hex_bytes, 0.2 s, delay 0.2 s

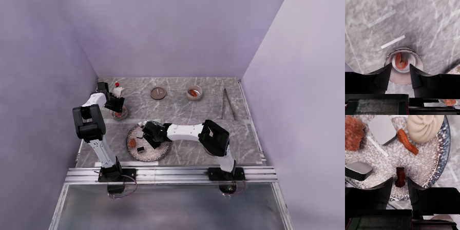R -84 926 365, -35 89 30, 65 0 76, 45. L -351 904 588, 18 88 43, 91 2 -40, 55. Camera 954, 2 86 52, 100 -2 0

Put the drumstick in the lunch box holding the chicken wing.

8027FC80080C800804C3C88880B6FD80E80A7F6634
